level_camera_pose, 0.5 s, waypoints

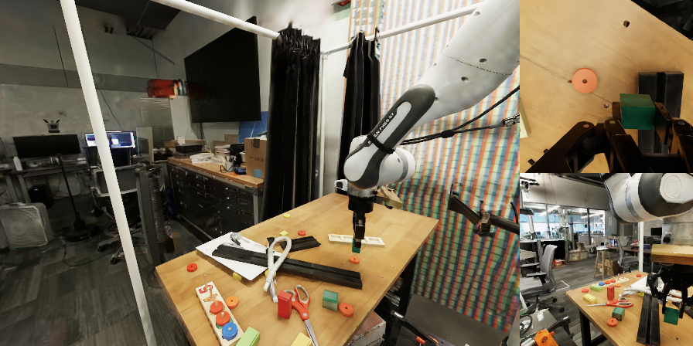R 312 395 623, 1 100 -3, -36 -3 -93, 31. Camera 511, -1 24 97, 100 3 0
R578599406501600497464497407031

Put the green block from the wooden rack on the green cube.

R552600378500600500453500412000
